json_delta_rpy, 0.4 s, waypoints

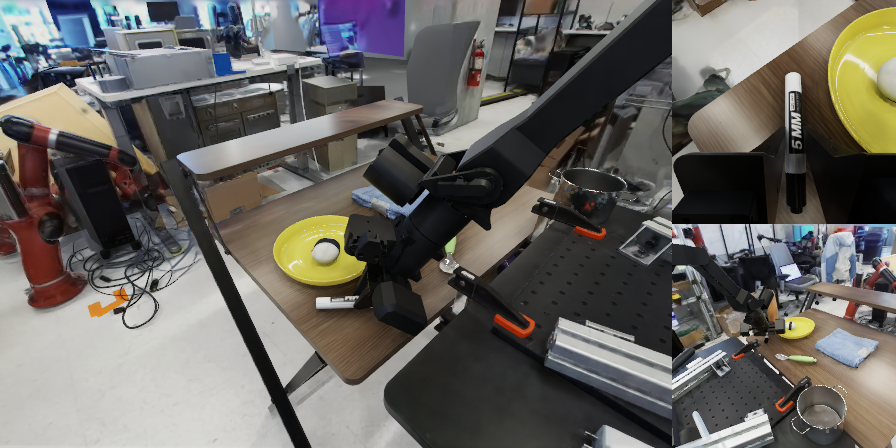R 450 234 20, 37 44 -82, 77 -64 0, 13. Camera 210 459 371, 66 -51 -56, -63 -77 -4

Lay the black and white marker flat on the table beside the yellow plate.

{"arm": {"position": {"x": -0.2, "y": -0.3, "z": -0.3}, "rotation": {"roll": -0.1, "pitch": 0.1, "yaw": 0.0}, "grip": 0.58}}
